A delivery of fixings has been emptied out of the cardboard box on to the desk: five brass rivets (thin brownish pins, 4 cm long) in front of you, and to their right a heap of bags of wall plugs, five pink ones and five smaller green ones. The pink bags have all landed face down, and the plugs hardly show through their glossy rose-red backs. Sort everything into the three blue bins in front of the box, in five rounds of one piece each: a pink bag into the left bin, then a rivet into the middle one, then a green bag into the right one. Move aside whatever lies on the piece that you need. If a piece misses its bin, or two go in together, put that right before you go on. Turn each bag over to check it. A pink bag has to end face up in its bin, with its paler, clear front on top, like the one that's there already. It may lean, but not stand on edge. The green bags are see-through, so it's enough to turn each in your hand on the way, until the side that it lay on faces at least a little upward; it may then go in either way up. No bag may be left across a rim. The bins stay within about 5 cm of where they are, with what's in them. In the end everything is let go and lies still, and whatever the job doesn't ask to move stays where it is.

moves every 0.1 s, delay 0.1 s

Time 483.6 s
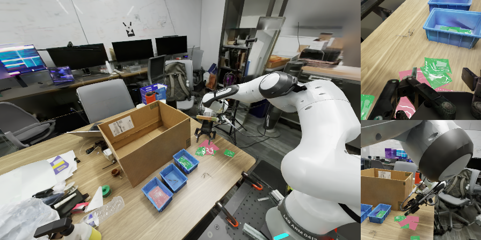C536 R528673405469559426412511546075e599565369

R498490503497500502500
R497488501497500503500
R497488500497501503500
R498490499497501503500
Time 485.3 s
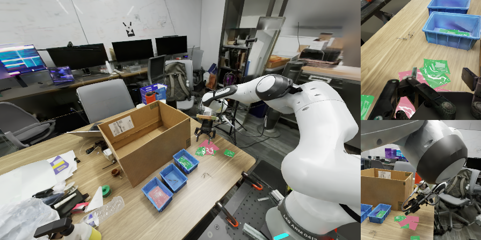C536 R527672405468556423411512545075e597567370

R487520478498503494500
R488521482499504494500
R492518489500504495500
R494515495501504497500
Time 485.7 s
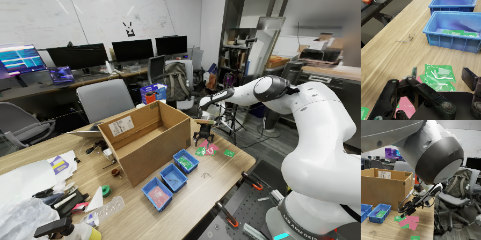C536 R524677398471555421412517544075e596568370

R496512498501504498500
R496510500501503498500
R496509500501503498500
R495509501501503498500
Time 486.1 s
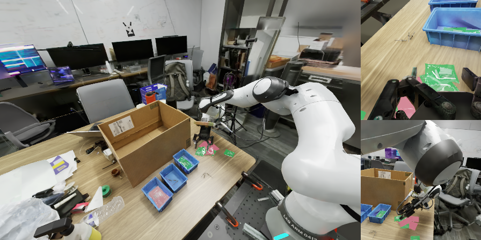C536 R524679397471554421412517545075e595569370

R495509502502503498500
R495509503502503498500
R495509503502503498500
R496509503502503498500
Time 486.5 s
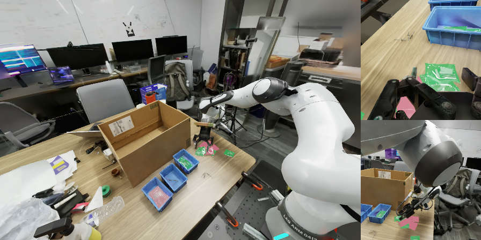C536 R524680397471554421412517545075e595570370

R496508503502503498500
R495507503502502498500
R495506503502502498500
R495506503502502498500
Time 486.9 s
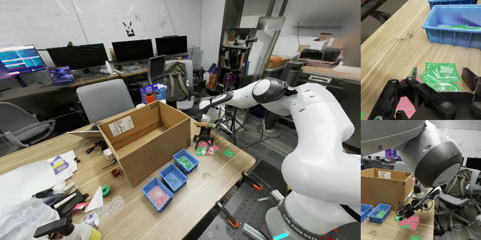C536 R524680397470554421412518545075e595570370

R496506503502502498500
R497505502
R498503501
hold
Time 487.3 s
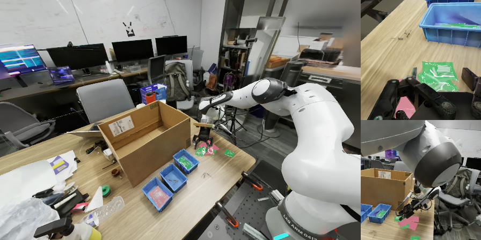C536 R523682398470556423414518547075e595570370

hold
hold
hold
hold
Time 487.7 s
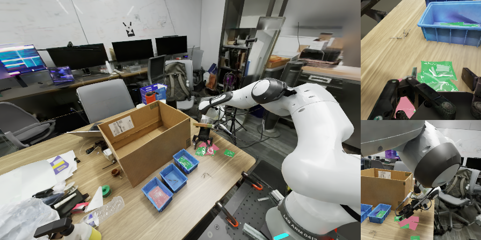C536 R523682398470556423414518547075e595570370

hold
hold
hold
hold
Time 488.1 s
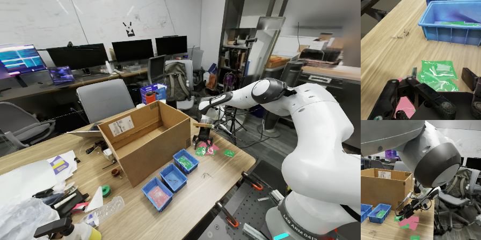C536 R523682398470556423414518547075e595570370

hold
hold
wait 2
R501500500500501501460
R501500500500501501460
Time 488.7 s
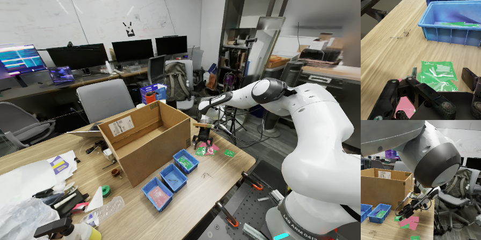C536 R523682398470556423414518547073e595570370

R501500500500501501460
R501499500500500500460
R500500500500500500460
R499500500500500500460
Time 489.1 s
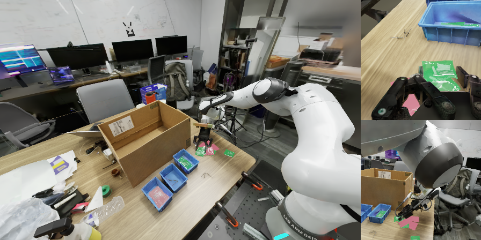C536 R523682398469556423414518547056e596570370

R499500500500500500460
R499500500500500500460
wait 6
R499492500
R499484499
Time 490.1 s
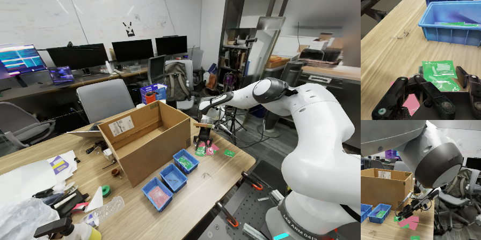C536 R523682398469556423414518547056e597569370

R498468499505497512490
R499453498510494523490
R501445497516490537490
R506443494521488545490
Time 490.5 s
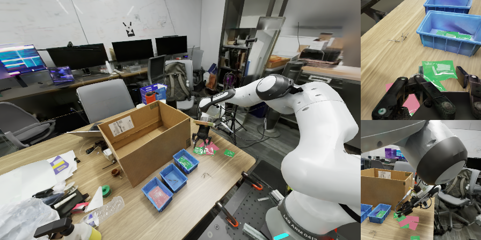C536 R519671399461556427410492542056e604564368

R507449492525488549490e562461476
R506456490528488551490e562470474
R504463489532487551490
R502467489535487550490
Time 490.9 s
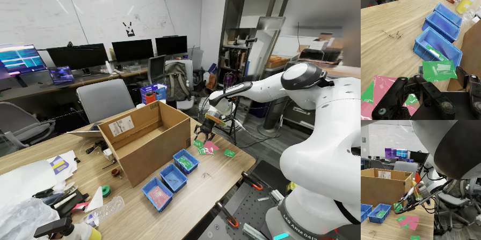C536 R520660399444553436420445524056e619558362

R500469491539487547490
R498470494542488545490
R496473495546488540490
R496476496549488535490e547505468
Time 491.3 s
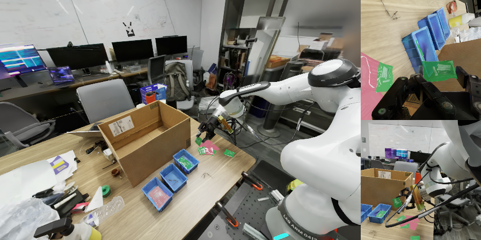C536 R520652398430549448452414485056e634557354

R496479496551487528490e541502469
R496480496553487523490
R495483495552488517490
R495484495549488515490
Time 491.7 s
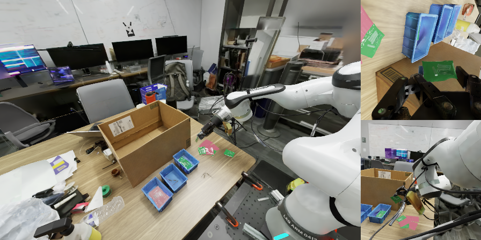C536 R518647397423553465477425438056e645557346

R495487494546489512490
R496489495544489510490
R495491496542489509490
R495492497541489507490
